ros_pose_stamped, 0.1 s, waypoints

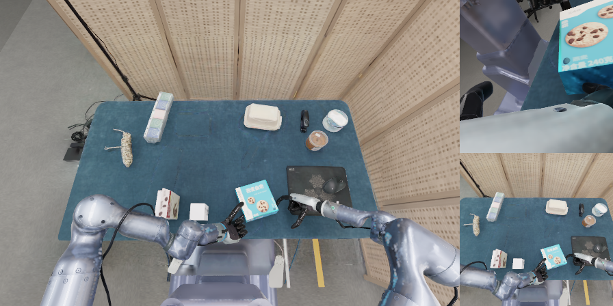R 267 -258 75, -59 72 -36, 77 36 -53, 100, tips -1 71 139, -8 158 142, -18 87 88, -34 86 78, -50 86 70. L 282 -87 95, 79 -56 -24, -36 -12 -92, 94, tips -8 75 135, 0 155 141, 15 84 91, 30 86 77, 46 87 67. Camera 235 -35 856, 36 0 -93, 1 -100 0
right_pose: {position: {x: 0.2669, y: -0.2577, z: 0.0751}, orientation: {x: -0.560, y: -0.607, z: -0.078, w: 0.559}}
right_gripper: {position: 0.1000}
right_thumb: {thumb_x: -0.0008, thumb_y: 0.0714, thumb_z: 0.1386}
right_index: {index_x: -0.0077, index_y: 0.1576, index_z: 0.1423}
right_middle: {middle_x: -0.0176, middle_y: 0.0874, middle_z: 0.0878}
right_ring: {ring_x: -0.0335, ring_y: 0.0862, ring_z: 0.0779}
right_little: {little_x: -0.0505, little_y: 0.0856, little_z: 0.0701}
left_pose: {position: {x: 0.2820, y: -0.0874, z: 0.0947}, orientation: {x: -0.465, y: 0.635, z: -0.585, w: 0.195}}
left_gripper: {position: 0.0941}
left_thumb: {thumb_x: -0.0078, thumb_y: 0.0753, thumb_z: 0.1348}
left_index: {index_x: 0.0005, index_y: 0.1551, index_z: 0.1409}
left_middle: {middle_x: 0.0152, middle_y: 0.0843, middle_z: 0.0911}
left_ring: {ring_x: 0.0296, ring_y: 0.0855, ring_z: 0.0775}
left_little: {little_x: 0.0461, little_y: 0.0873, little_z: 0.0671}

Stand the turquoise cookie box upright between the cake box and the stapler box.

right_pose: {position: {x: 0.2667, y: -0.2486, z: 0.1132}, orientation: {x: -0.554, y: -0.614, z: -0.077, w: 0.557}}
left_pose: {position: {x: 0.2917, y: -0.0982, z: 0.1435}, orientation: {x: -0.490, y: 0.620, z: -0.582, w: 0.190}}
left_gripper: {position: 0.0990}
left_thumb: {thumb_x: -0.0078, thumb_y: 0.0762, thumb_z: 0.1343}
left_index: {index_x: 0.0006, index_y: 0.1546, index_z: 0.1410}
